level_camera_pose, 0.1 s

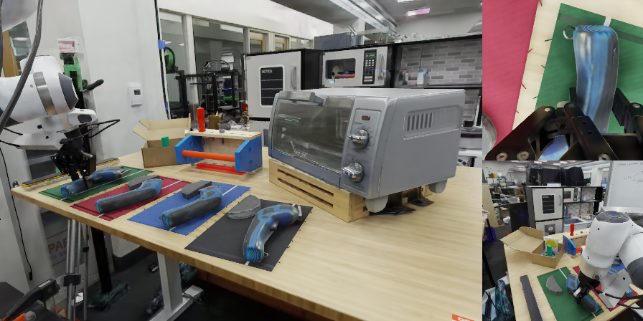R -470 280 828, 5 99 15, -95 0 30, 34. Camera 305, -1 28 96, 100 5 0
R383570457505599515405500530034

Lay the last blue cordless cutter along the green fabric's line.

R383570457505599515405500530000
